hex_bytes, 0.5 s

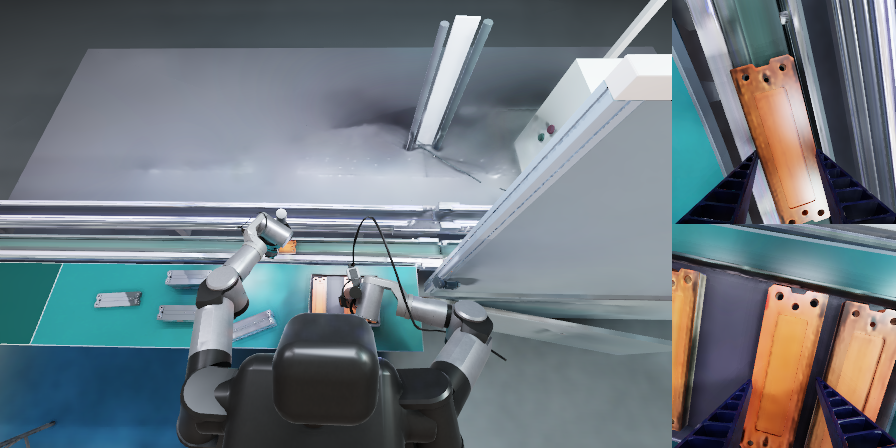R 41 1189 255, -17 95 26, 97 12 22, 61. L -268 1200 469, -20 96 18, 25 -13 96, 56. Camera 1222, -2 90 43, 100 2 0

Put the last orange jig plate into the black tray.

9729C05AF81A8098076BA6BD7586137587B8A42DA8
